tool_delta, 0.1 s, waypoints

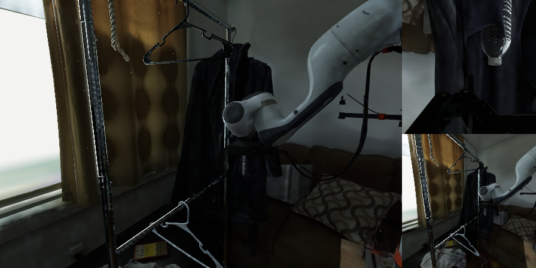R 227 197 880, 37 43 82, -92 4 40, 57. Camera 838, 0 19 98, 100 1 0

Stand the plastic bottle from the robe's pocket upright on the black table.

R500524507500498505499
